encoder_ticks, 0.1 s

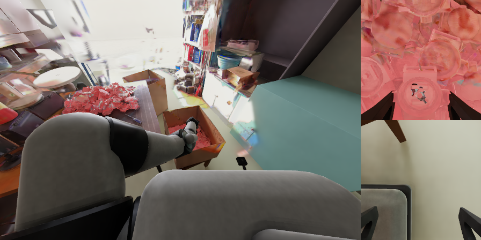R joints 59 33 24 -147 25 62 -2, 242 -278 -281, 38 0 -93, 0 -100 0, 89. L joints -14 -35 18 -42 -73 41 -32, 562 -27 -309, 22 -17 -96, -64 -77 -1, 57. Torso joints 301. Base. Camera 65 62 389, 69 0 -72, 1 -100 1
2724,2423,2326,372,2335,2755,2030,89,1890,1644,2248,1569,1213,2510,1685,57,301,0,0,2048

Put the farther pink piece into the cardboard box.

2724,2423,2326,372,2335,2755,2030,89,1890,1644,2248,1572,1213,2510,1685,78,301,0,0,2048
